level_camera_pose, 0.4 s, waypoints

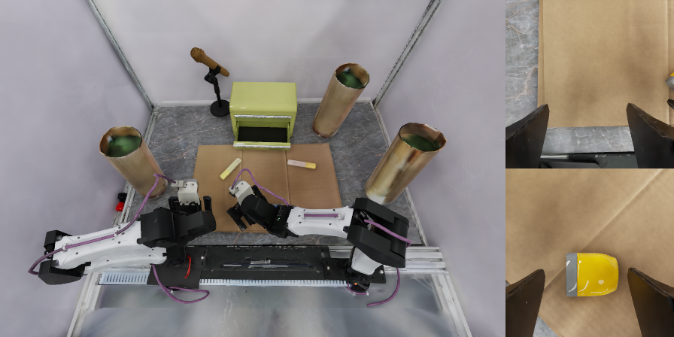R -56 806 279, -56 63 54, 70 1 71, 83. L -208 732 252, 1 64 76, 100 -1 0, 75. Camera 853, -3 87 49, 100 3 0
R486701320444563554570501571083 L448683313501564576600499500075

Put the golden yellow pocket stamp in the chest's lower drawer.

R487706321447565555572500570077 L448683313502564576600498499075
